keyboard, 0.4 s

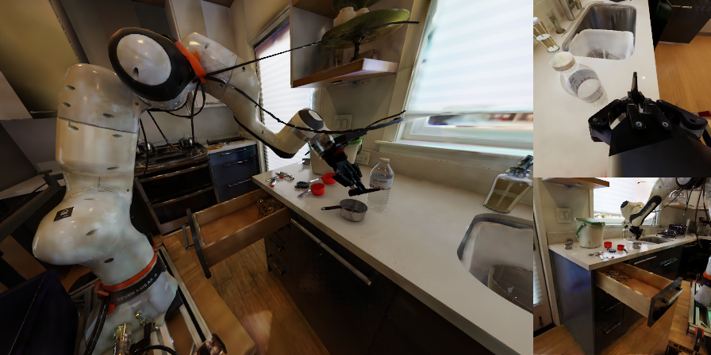R 289 264 432, 45 68 -57, -78 0 -62, 19. Camera 380, -4 41 91, 100 9 0

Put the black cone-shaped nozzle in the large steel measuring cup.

> a4 f40 w4 x19
